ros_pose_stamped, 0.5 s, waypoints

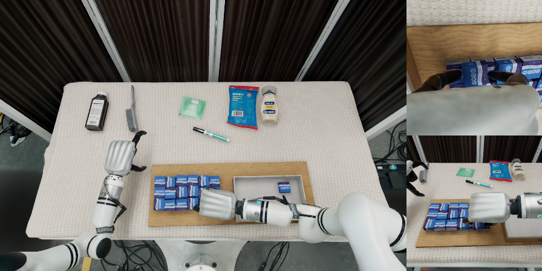R 312 -24 44, 12 16 -98, -3 99 16, 38, tips -3 95 121, -14 130 140, -19 78 87, -34 80 74, -52 78 70. L 480 196 90, 41 -56 -72, 85 -4 52, 105, tips 9 67 142, 20 161 140, 24 79 86, 38 78 74, 53 77 64. Camera 198 -2 873, 40 0 -92, 1 -100 0
right_pose: {position: {x: 0.3115, y: -0.0241, z: 0.0441}, orientation: {x: -0.011, y: 0.995, z: 0.080, w: 0.062}}
right_gripper: {position: 0.0379}
right_thumb: {thumb_x: -0.0033, thumb_y: 0.0952, thumb_z: 0.1214}
right_index: {index_x: -0.0143, index_y: 0.1302, index_z: 0.1402}
right_middle: {middle_x: -0.0192, middle_y: 0.0784, middle_z: 0.0868}
right_ring: {ring_x: -0.0343, ring_y: 0.0799, ring_z: 0.0739}
right_little: {little_x: -0.0517, little_y: 0.0781, little_z: 0.0697}
left_pose: {position: {x: 0.4799, y: 0.1958, z: 0.0901}, orientation: {x: 0.722, y: 0.581, z: -0.017, w: 0.375}}
left_gripper: {position: 0.1049}
left_thumb: {thumb_x: 0.0087, thumb_y: 0.0668, thumb_z: 0.1423}
left_index: {index_x: 0.0198, index_y: 0.1610, index_z: 0.1397}
left_middle: {middle_x: 0.0240, middle_y: 0.0786, middle_z: 0.0865}
left_ring: {ring_x: 0.0379, ring_y: 0.0785, ring_z: 0.0742}
left_little: {little_x: 0.0534, little_y: 0.0771, little_z: 0.0641}

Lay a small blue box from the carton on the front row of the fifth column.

right_pose: {position: {x: 0.3136, y: -0.0122, z: 0.0483}, orientation: {x: -0.005, y: 0.989, z: 0.134, w: 0.060}}
right_gripper: {position: 0.0454}
right_thumb: {thumb_x: -0.0033, thumb_y: 0.0954, thumb_z: 0.1211}
right_index: {index_x: -0.0143, index_y: 0.1300, index_z: 0.1402}
left_gripper: {position: 0.1050}
left_thumb: {thumb_x: 0.0087, thumb_y: 0.0667, thumb_z: 0.1423}
left_little: {little_x: 0.0533, little_y: 0.0771, little_z: 0.0640}
